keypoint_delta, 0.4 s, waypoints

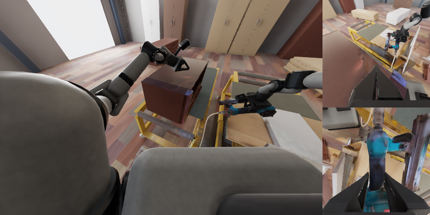R 519 418 373, 4 100 3, 8 -4 100, 38. L 149 228 534, 87 47 14, 17 -1 -99, 0. Base. Camera 667, -2 72 69, 100 2 0

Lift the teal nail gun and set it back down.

R585623462458495545456498468 L500500500 B500500500
